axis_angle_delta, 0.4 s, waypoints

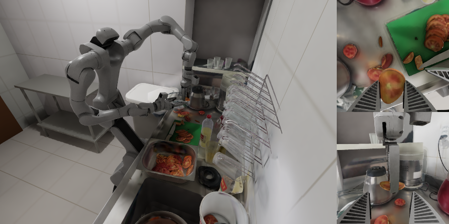R 350 277 220, 49 86 -18, 87 -50 -3, 82. L 390 341 220, -1 0 -100, -37 -93 1, 48. Camera 656 -802 878, -28 77 -56, 94 34 0

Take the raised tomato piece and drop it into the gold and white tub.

right position: 3.8 6.3 -0.9; rotation: 0.51 0.81 -0.29 2.7; gripper: 8.2
left position: 0.0 0.0 0.0; gripper: 4.6
